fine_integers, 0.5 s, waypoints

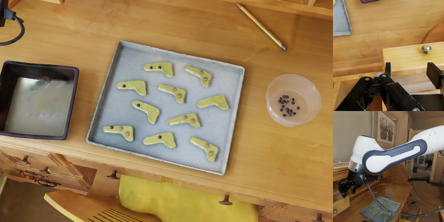R 762 283 285, 36 2 -93, 20 97 10, 54. Camera 323 -14 843, 36 3 -93, 8 -100 0
76222,28266,28461,3032,27628,913,5363

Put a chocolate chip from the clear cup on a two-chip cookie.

68015,6552,25901,2264,30949,157,1605
